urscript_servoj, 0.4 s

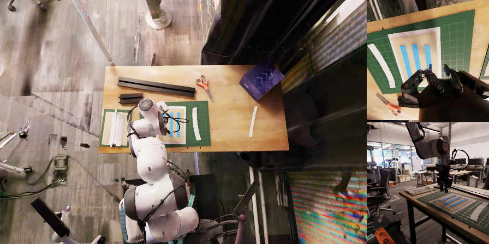R joints 15 12 -6 -128 -5 139 23, 530 83 58, -1 -3 -100, 17 99 -3, 37. Camera 225 -60 1308, 24 -1 -97, -3 -100 0
servoj([0.2685, 0.2104, -0.0985, -2.2422, -0.0812, 2.4291, 0.4001])
rq_move(148)

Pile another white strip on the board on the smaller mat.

servoj([0.2166, 0.1623, -0.1189, -2.3019, -0.0474, 2.4552, 0.2880])
